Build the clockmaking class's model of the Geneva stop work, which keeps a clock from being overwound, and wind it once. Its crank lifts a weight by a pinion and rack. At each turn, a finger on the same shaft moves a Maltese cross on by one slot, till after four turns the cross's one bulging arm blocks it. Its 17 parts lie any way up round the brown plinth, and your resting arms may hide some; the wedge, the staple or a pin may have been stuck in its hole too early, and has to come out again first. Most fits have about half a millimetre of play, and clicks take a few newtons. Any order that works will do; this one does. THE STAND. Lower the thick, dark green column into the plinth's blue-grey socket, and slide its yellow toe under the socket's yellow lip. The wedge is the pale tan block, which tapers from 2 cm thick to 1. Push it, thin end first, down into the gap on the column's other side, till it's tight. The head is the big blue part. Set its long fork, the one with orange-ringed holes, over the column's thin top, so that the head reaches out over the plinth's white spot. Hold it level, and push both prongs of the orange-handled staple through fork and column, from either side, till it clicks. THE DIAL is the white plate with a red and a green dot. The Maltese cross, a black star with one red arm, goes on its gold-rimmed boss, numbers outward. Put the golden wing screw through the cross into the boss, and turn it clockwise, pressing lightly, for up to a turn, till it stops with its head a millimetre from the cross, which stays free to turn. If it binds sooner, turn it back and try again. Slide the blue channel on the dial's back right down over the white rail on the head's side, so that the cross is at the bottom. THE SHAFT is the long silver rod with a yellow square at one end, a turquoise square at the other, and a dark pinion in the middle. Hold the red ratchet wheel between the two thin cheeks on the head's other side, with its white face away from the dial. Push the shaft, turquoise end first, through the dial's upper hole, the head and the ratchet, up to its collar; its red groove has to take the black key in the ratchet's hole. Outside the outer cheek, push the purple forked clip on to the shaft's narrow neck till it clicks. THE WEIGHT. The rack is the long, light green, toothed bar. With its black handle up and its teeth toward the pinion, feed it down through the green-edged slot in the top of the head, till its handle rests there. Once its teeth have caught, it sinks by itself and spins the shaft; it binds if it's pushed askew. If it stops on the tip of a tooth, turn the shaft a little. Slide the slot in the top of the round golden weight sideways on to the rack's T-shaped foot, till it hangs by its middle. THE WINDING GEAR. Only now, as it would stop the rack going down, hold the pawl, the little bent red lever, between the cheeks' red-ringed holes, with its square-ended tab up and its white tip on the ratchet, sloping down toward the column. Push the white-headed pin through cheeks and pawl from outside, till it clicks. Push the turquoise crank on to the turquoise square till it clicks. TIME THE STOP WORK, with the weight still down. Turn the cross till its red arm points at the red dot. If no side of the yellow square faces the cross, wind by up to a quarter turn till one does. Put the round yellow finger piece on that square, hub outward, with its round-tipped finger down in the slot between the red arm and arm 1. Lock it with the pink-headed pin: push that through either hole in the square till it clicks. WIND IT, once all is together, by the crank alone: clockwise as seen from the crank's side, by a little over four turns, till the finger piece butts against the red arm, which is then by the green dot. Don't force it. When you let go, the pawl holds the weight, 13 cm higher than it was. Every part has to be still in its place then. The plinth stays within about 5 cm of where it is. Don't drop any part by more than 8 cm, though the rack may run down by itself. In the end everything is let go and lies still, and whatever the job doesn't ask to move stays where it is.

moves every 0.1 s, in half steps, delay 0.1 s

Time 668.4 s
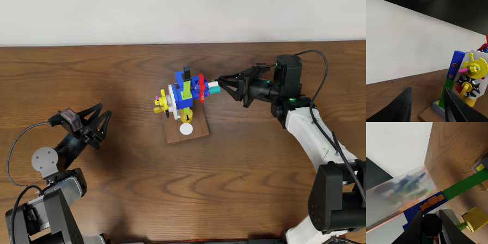C568 R528684353414532540510587452016 L450676328559489580578481440032

R522522454
R524516450
R522502448
R522490448
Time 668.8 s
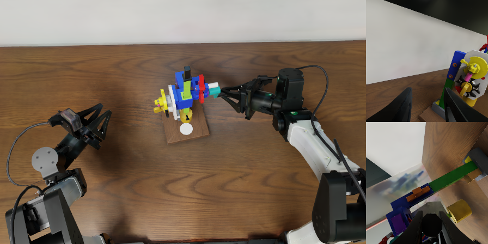C568 R530687346414532540510587451016 L450676328559489580578481440032

R522478451
R519466451
R515454459
R512444467507496499490
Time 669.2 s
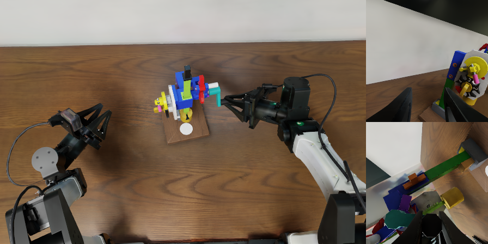C568 R532684339415534541510585449016 L450676328559489580578481440032

R506436479508496501490
R503424487510494500490
R500416503511494501490
R497406515517494502490
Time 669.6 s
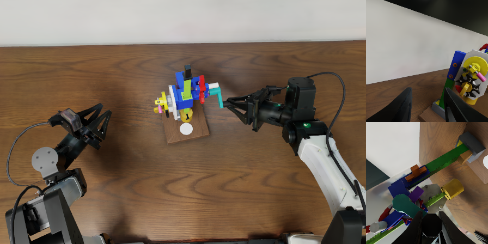C568 R533680336416537540510583445016 L450676328559489580578481440032

R494404531518494503490
R493408542518494503490
R490420557520496502490
R485442564517498502490
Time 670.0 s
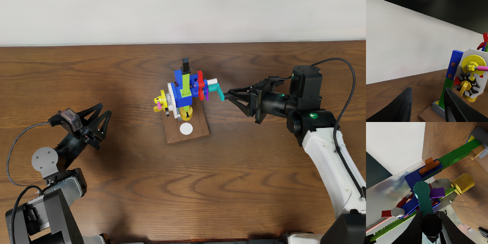C568 R532667341415534540510586450016 L450676328559489580578481440032

R485486561
R487502557
R488516551
R488526549
